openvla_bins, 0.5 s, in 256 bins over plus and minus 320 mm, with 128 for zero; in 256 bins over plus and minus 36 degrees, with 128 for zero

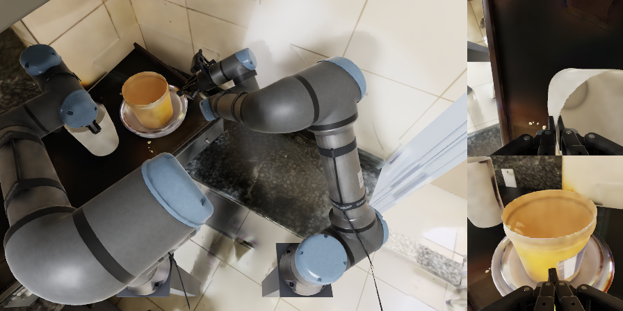R -209 -244 1060, -84 26 48, 6 -83 56, 0. L -445 -83 871, -7 41 91, -68 -69 26, 6. Camera 1134, -1 -49 -87

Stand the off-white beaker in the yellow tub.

128 128 128 128 128 128 0 130 121 120 129 130 132 0
